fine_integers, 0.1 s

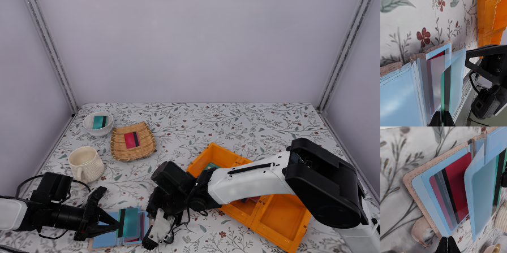R 194 130 27, 12 65 -75, 14 73 66, 0. L 152 223 40, 9 -86 -50, 9 -49 87, 3. Camera -165 -3 668, 76 3 -65, 3 -100 -2
19430,13044,2704,2771,28656,10877,0,15181,22300,3965,20840,1469,420,252

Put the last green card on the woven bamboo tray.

19707,13380,3090,2711,28440,11238,0,14909,22318,4255,20670,1342,296,0
